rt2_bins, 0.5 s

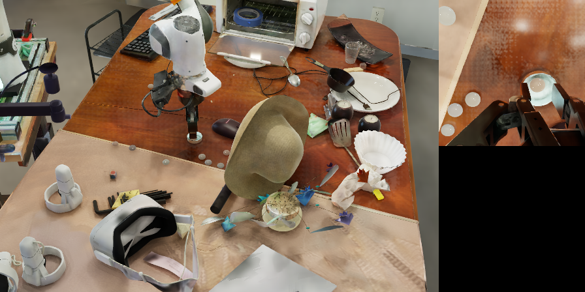R 559 -182 33, 1 -1 -100, 0 100 -1, 32. Camera 560 -1400 1009, 5 76 -65, 100 -6 0

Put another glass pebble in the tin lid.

0 139 91 152 129 128 70 162
